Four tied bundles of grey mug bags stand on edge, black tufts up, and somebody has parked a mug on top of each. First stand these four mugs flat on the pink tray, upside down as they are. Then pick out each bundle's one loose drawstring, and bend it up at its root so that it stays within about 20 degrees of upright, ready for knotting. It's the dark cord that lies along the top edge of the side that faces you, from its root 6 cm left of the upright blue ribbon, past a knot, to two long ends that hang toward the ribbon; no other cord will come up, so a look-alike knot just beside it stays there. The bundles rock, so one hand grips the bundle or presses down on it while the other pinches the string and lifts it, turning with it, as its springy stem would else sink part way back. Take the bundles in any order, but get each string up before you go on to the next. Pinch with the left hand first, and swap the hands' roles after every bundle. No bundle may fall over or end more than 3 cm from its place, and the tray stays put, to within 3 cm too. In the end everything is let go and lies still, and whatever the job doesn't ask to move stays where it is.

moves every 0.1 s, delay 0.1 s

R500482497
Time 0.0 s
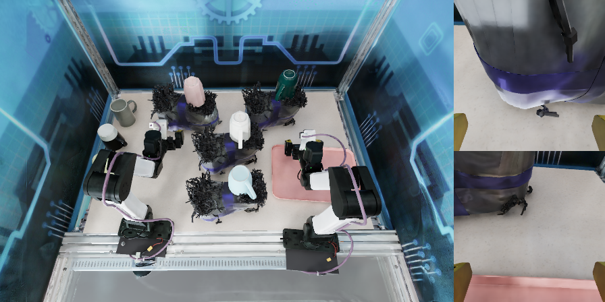C560 R575716392508536593599492494093 L439713401512538592599495490094

R499465493
R498445491
R498434493
R494435492499499500500
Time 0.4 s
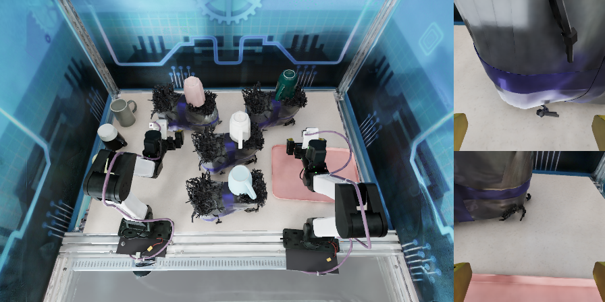C560 R575705390508535593600492494093 L439713401512538592599495490094

R491443487495499500500
R482448483491498500500
R476449481490498500500
R465454479488497500500
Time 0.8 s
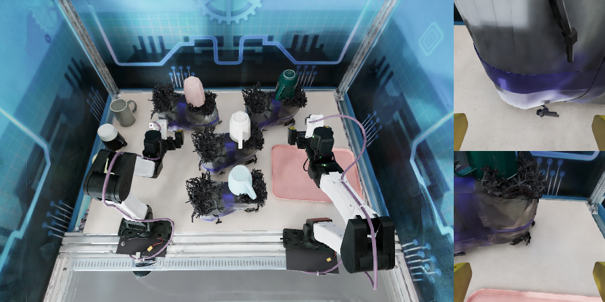C560 R570684388504534594600492499093 L439713401512538592599495490094

R459458477487497499500
R461468477487497499500
R469476479487499499500
R475485483487501498500
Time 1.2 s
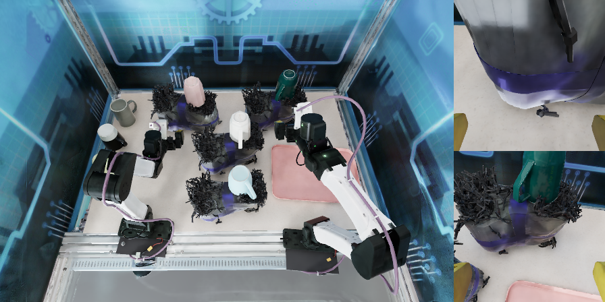C560 R554668383494541591599493510093 L439713401512538592599495490094

R485493488490502498500
R482490488492501498500
R479486487493501498500
R470479488493499499500
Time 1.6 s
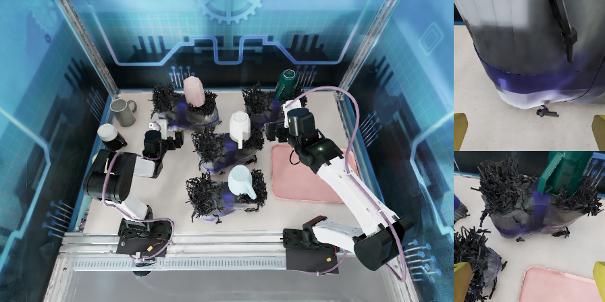C560 R544666379491551585599492515093 L439713401512538592599495490094

R478482490495500500500
R481486490494501499500
R478489489493501499500
R470487489493499499500
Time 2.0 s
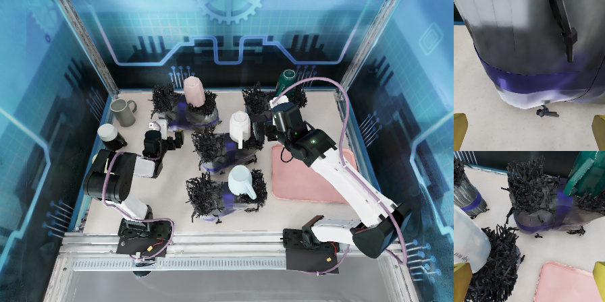C560 R533662376487557581598494521093 L439713401512538592599495490094

R477488490495500499500
R484491491496501499500
R488492492496502499500
R487491493497501499500
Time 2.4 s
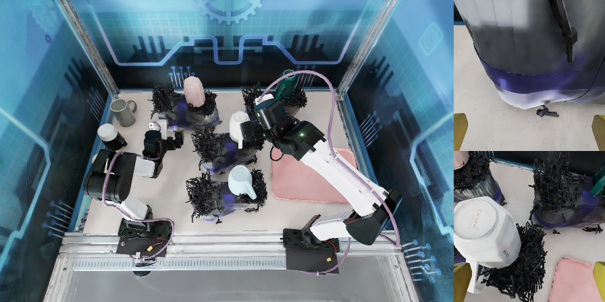C560 R523660373483562577596495526093 L439713401512538592599495490094

R488492495498501499500
R492493495498501499500
R495493497
R496492498
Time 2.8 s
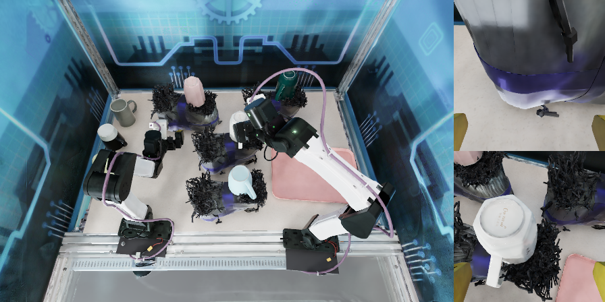C560 R518660371481565574596496528093 L439713401512538592599495490094

R496491498500502499500
R496491498
R496491499500502499500
R498493499
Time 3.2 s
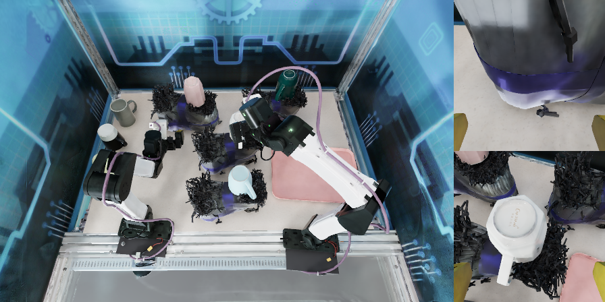C560 R515659370480566572596496529093 L439713401512538592599495490094

R501493500
R503493500
R504493501
R503492501
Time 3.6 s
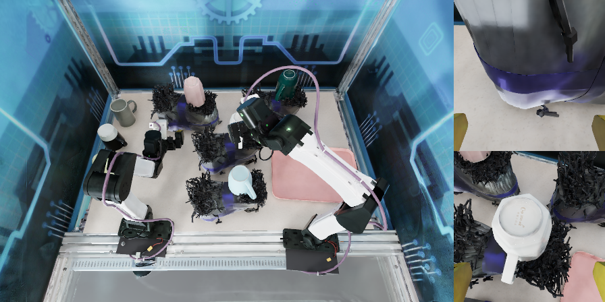C560 R514659369481567571595496530093 L439713401512538592599495490094

R503492502
R503494501
R503497501
R502500500
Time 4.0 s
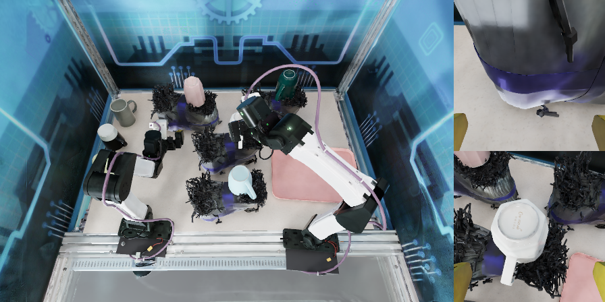C560 R514657370482566573596496528093 L439713401512538592599495490094

hold
hold
hold
hold
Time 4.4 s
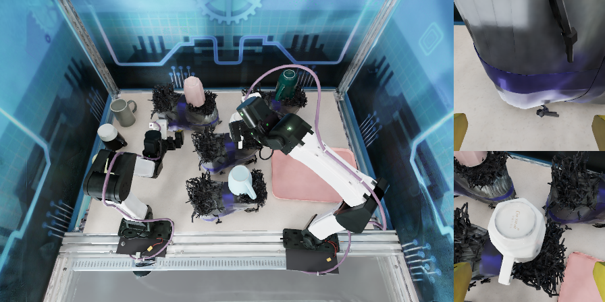C560 R515657370483566573596495527093 L439713401512538592599495490094

R492512504500502501500
R484524508500505501500
R483527509500505501500
R484534518500505501500
R488533526501504501500
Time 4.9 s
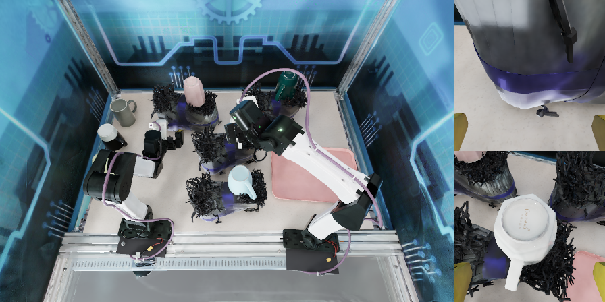C560 R511663371485567573597494525093 L439713401512538592599495490094

R490529530502503502500
R492527532503502502500
R495521527503501502500
R495517522502499502500
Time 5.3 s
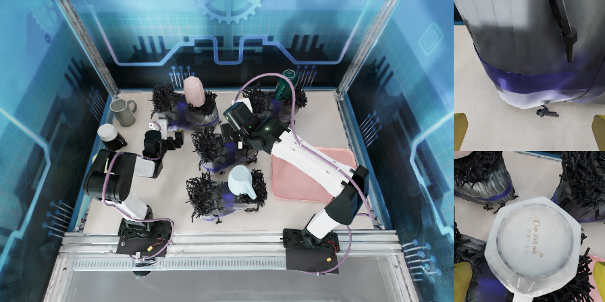C560 R509671378488567573598494521093 L439713401512538592599495490094

R495511514502498502500
R496509509
R497509505500497501493
R497508504499497500493
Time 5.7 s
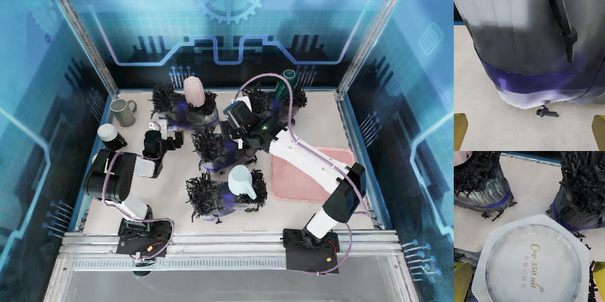C560 R508673381488565575598495520092 L439713401512538592599495490094

R498509503499498500486
R498508502499498500486
R498506501499498500486
R499503501499499500486
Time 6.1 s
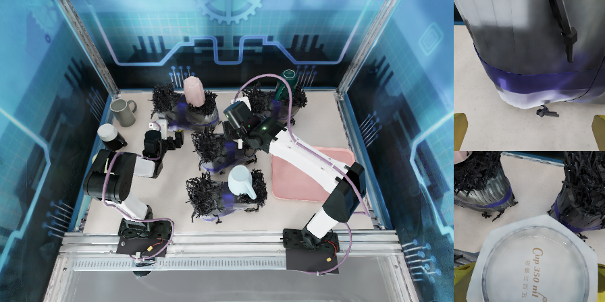C560 R508674382487565575598495521075 L439713401512538592599495490094

R499503500499499500493
R499502500499500501493
R499496500499500500493
R499491500
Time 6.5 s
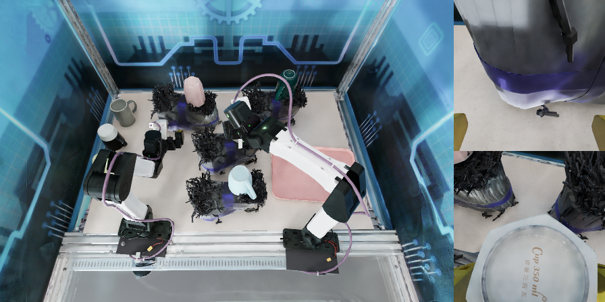C560 R508674382487565574597495522075 L439713401512538592599495490094

R499485500
R499479500
R500469499
R500459498
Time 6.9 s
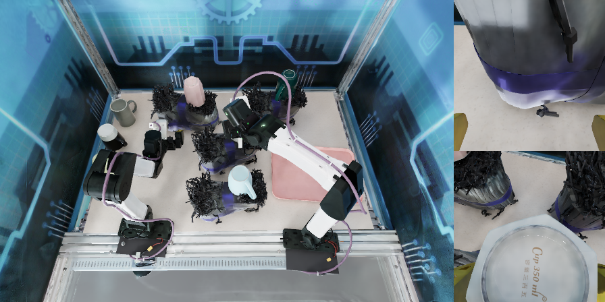C560 R507674382488568573597494522075 L439713401512538592599495490094

R501449498503500503490
R502441499505501504490
R503444500508502505490
R504453501509503505490
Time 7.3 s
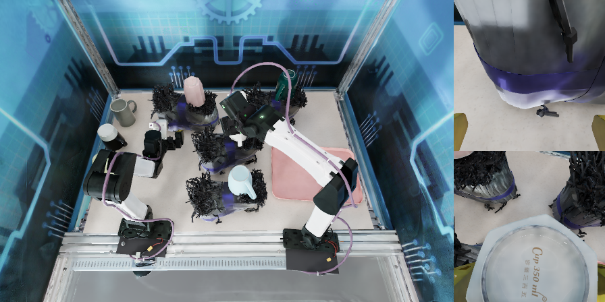C560 R506668382487572569597494525075 L439713401512538592599495490094

R506464500508503504490
R505466501508503504490
R503464502509503505490
R502463504510503506490
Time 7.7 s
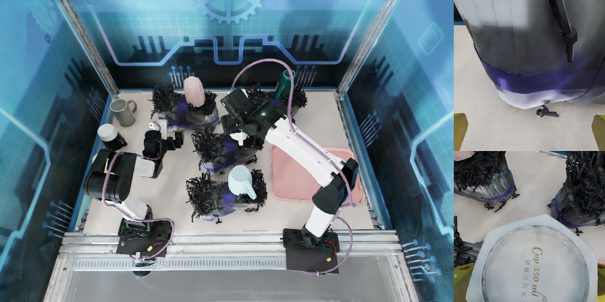C560 R507668381488573567597492525075 L439713401512538592599495490094

R502465504510503506490
R503472504509503504490
R504479503507502503490
R503483501505502503490
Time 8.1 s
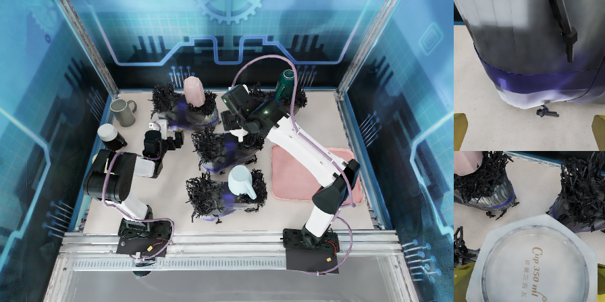C560 R507663382488570571597493523075 L439713401512538592599495490094

R501485500504501504490
R501487500504500504490
R500490499503500503490
R499494500
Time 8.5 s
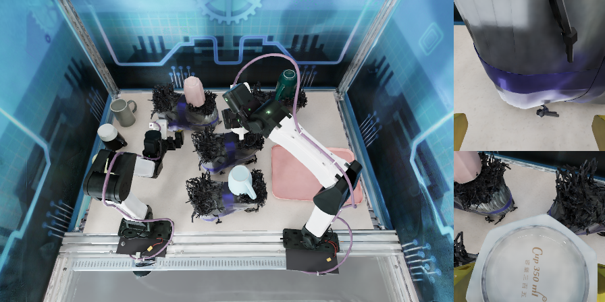C560 R508660382488567573597494522075 L439713401512538592599495490094

hold
R497505501
R497505500
R511509505499502500490
R525513511498504500490
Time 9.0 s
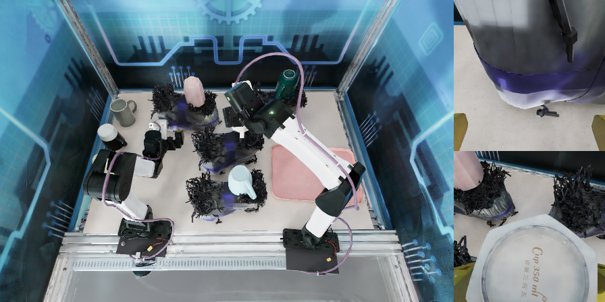C560 R508658382487565574598495521075 L439713401512538592599495490094

R537518514498506500490
R533516511497505499490
R532515509497504500490
R530515508498502501490
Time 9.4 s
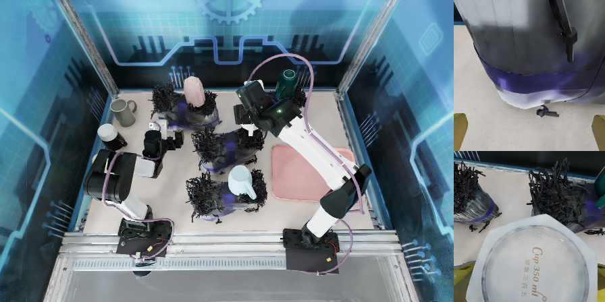C560 R519661387494566575599495512075 L439713401512538592599495490094

R535519508497503501490
R529517507497502500490
R529516508497502500490
R528517507497501501490
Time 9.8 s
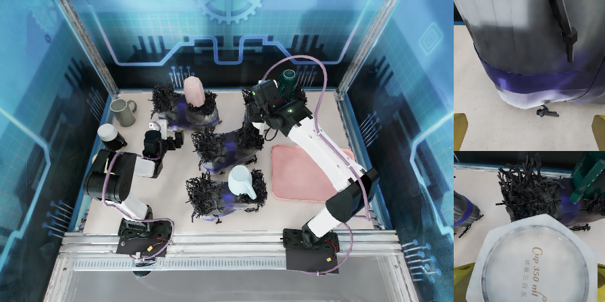C560 R530664391499566575600496505075 L439713401512538592599495490094

R533520507497502501490
R528517505497501501490
R528517504497501501490
R527517504498500502490
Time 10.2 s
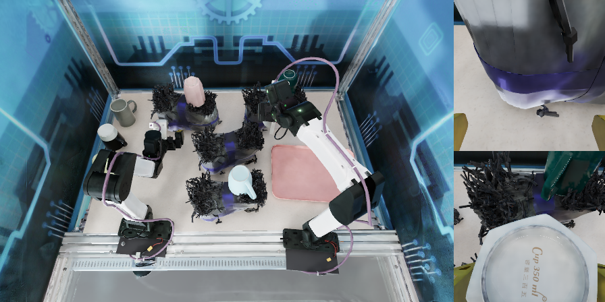C560 R541668394504567574600496498075 L439713401512538592599495490094

R534520504497502502490
R526517503497501501490
R526517502498501501490
R527518501498500502490
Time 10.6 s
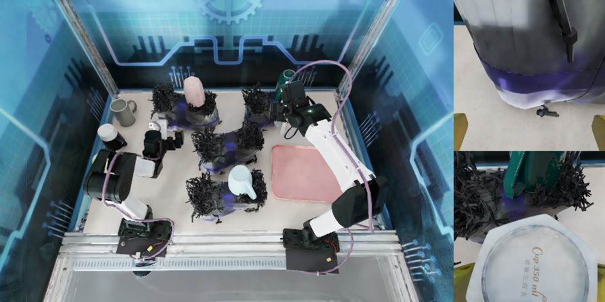C560 R552671396509568573600496491075 L439713401512538592599495490094

R533521499498501503490
R527517500498501502490
R525517498499501502490
R525518497499500503490
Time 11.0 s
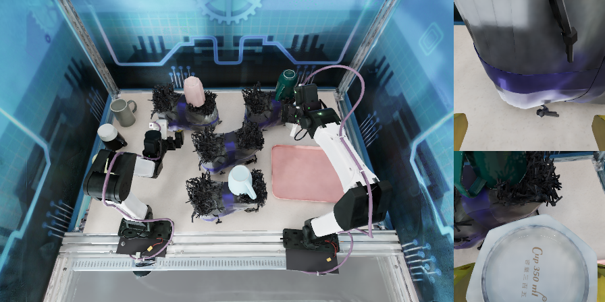C560 R564675396514568572599496484075 L439713401512538592599495490094

R531521495499500503490
R525517496
R524517494499500502490
R523518493500500503490
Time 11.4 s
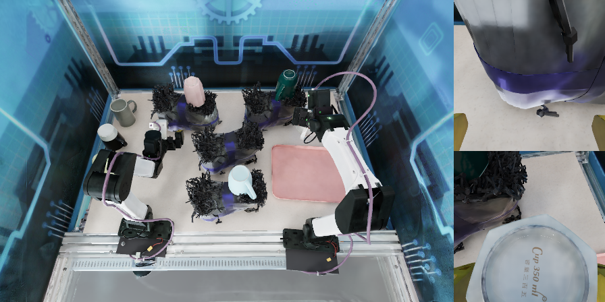C560 R575679395519569570597496478075 L439713401512538592599495490094

R528521491500500504490
R524518493499500503490
R523518492500500503490
R521518491501500503490
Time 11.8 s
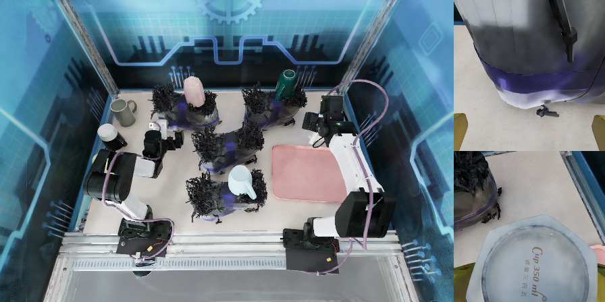C560 R586683392523569569596497471075 L439713401512538592599495490094

R526521487501500504490
R521518490500500503490
R520518489500500503490
R519519488501499503490
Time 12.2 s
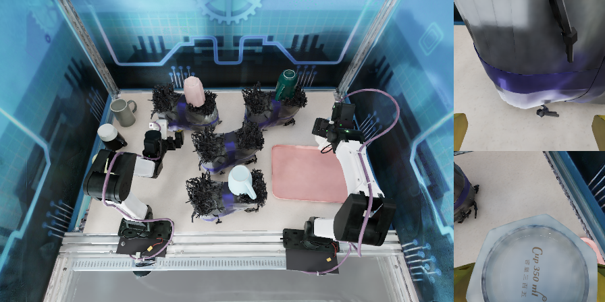C560 R596688388528569567593497464075 L439713401512538592599495490094

R524522484502500504490
R519518487501500503490
R517521488501499503490
R515523490502498503490
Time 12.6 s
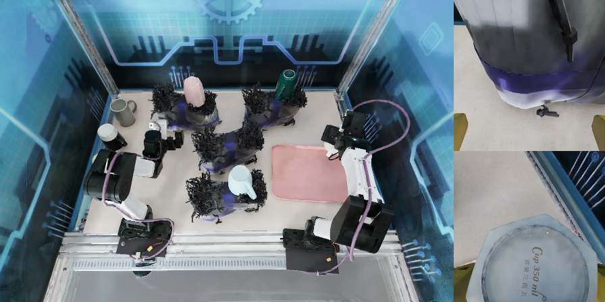C560 R606692383532569565590498457075 L439713401512538592599495490094

R520529487503499503490
R515524490502499503490
R506529496502496503490
R498532502503494502490
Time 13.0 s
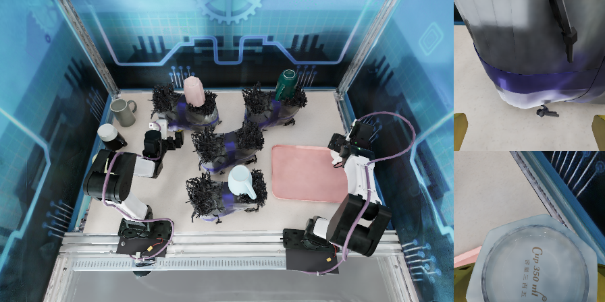C560 R614699378536570562588498452075 L439713401512538592599495490094

R496538504503494503490
R496534503502494503490
R497531504501495503490
R496529506502495503490
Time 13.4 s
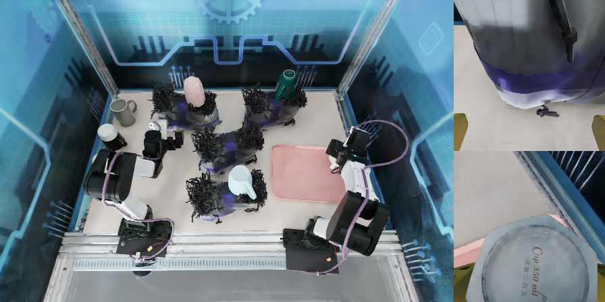C560 R614707377536568564588498452075 L439713401512538592599495490094

R495530505501494504490
R494531503500494504490
R494527503499494504490
R493524503500495504490
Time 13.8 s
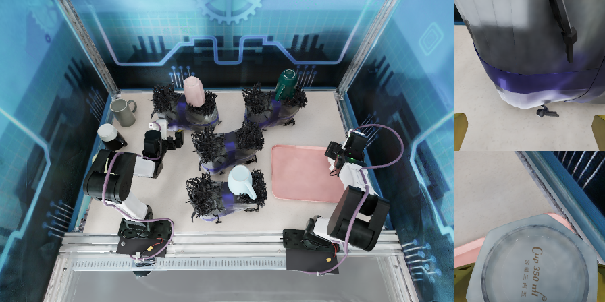C560 R615711377536567565588498452075 L439713401512538592599495490094

R493523502500495504490
R493525501499495505490
R492527500498495505490
R492527500498495505490
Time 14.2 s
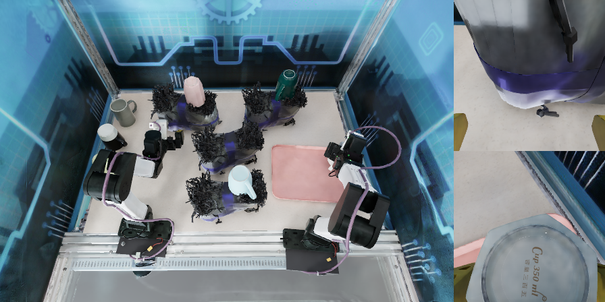C560 R615713378537566566588498453075 L439713401512538592599495490094

R492524499498495505490
R492521499498495505490
R492519499499495505490
R491518499499495505490
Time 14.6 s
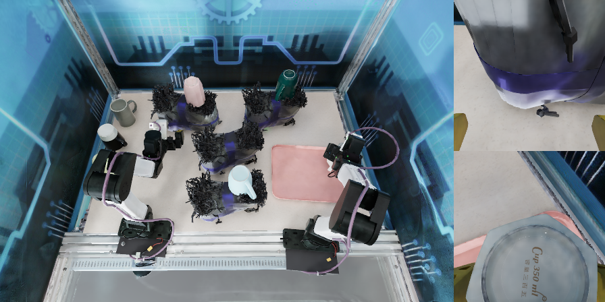C560 R615715378537566565588498453075 L439713401512538592599495490094

R491519498498495505490
R492517497497495505490
R494511499498496503490
R496504500500497502490
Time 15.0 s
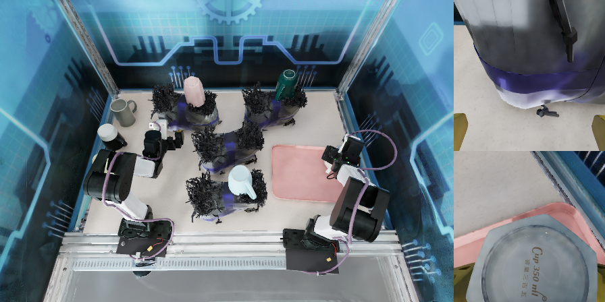C560 R614719378533568565589500455075 L439713401512538592599495490094

R496503500
R497503499
R498502498
R499502498
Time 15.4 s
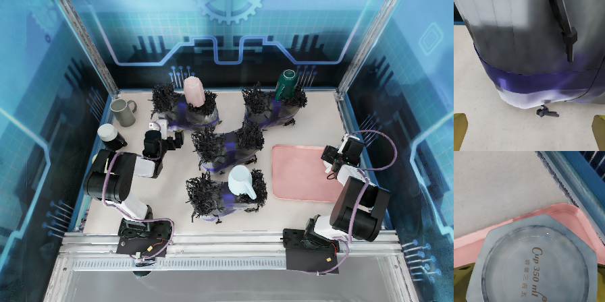C560 R613719378531568567590501457075 L439713401512538592599495490094

R499502498
R499502498
R499502498
R499502498
R499502498
R499502498
R499502498
R499502498
R499502498
R500502498
R500502498
R499502498
R499502498
R499502498499500500518
R499502498499500500518
R500502498499501500514
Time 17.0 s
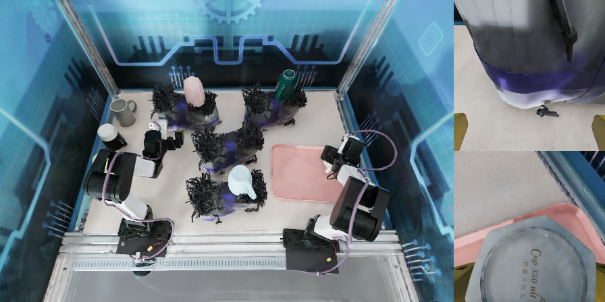C560 R613719379531567567590502457085 L439713401512538592599495490094

R500503498
R500503498
R500503498
R498485494
R496468491
R493452488499499500500
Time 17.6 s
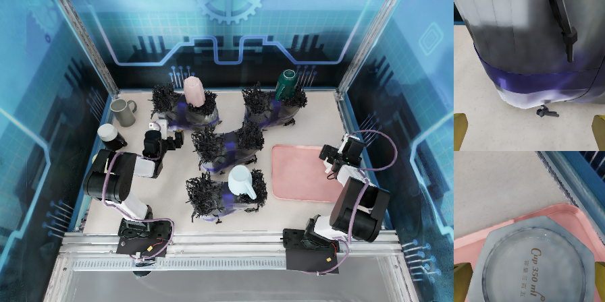C560 R613718378531567567590502457092 L439713401512538592599495490094

R492442488
R481457482497495501500
R470475474493491502500
R461488470491488503500
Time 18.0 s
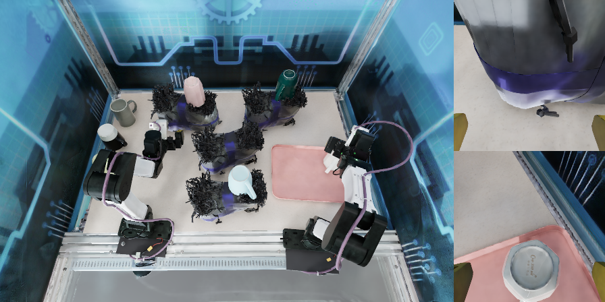C560 R611699375532562571591502458092 L439713401512538592599495490094

R469495478492489503500
R468493480494488502500
R466491480495486501500
R459486478496483500500
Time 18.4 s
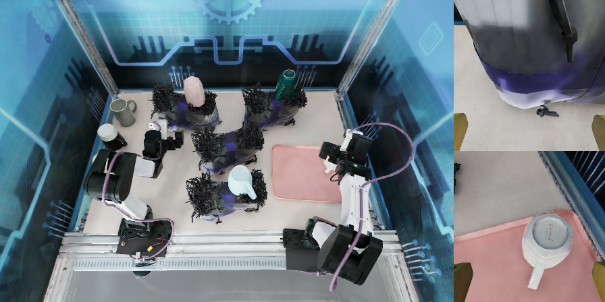C560 R602696368525566571594501466092 L439713401512538592599495490094

R467488482497486500500
R467488481496487500500
R465488479496486500500
R460485475497484500500
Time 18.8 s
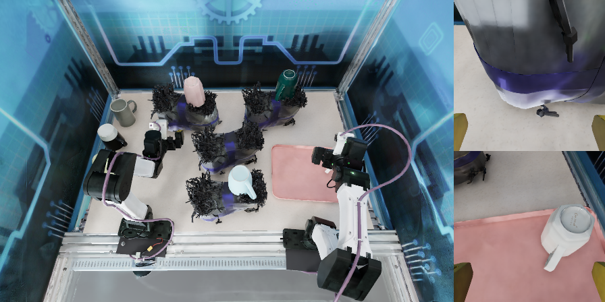C560 R592692363515566574598501479092 L439713401512538592599495490094

R470487479497488500500
R470488479496488500500
R467489477495487499500
R462486474496485499500
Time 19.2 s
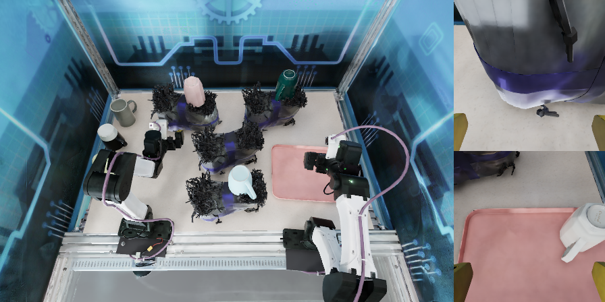C560 R581688357505565576600500494092 L439713401512538592599495490094

R473487477497490499500
R478488477497493499500
R477490476496493498500
R475489476496493498500
